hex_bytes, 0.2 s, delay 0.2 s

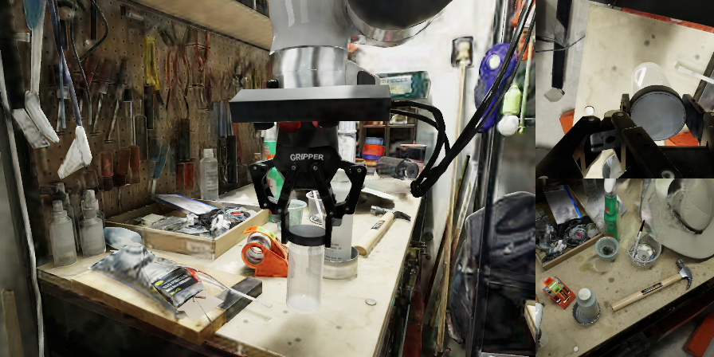R 46 148 395, 0 100 0, -96 0 27, 50. Camera 264, 0 18 98, 100 2 0

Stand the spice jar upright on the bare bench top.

8017FE7F6800800800E03
